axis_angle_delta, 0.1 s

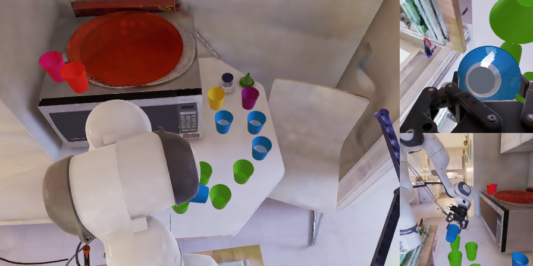R 293 -88 161, -46 -61 -65, 86 -12 -50, 76. Camera -96 -73 1093, 54 -7 -84, -13 -99 0

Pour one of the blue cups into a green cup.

position: -0.5 -0.9 0.6; rotation: 0.95 -0.32 0.08 18.6; gripper: 3.7
